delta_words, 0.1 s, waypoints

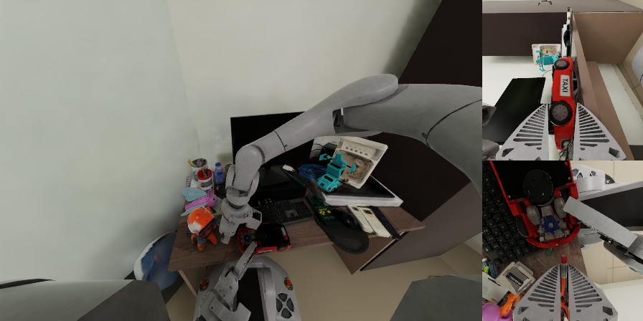R -66 577 292, -21 98 2, -15 -1 -99, 12. L 42 603 261, 61 -1 79, 1 100 1, 51. Base. Camera 645, 0 55 84, 100 1 0

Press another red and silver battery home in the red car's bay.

R right 35 up 33 away 7 tipaway 1 cw 11 close 12 L right 0 tipaway 0 close 39 B500500500
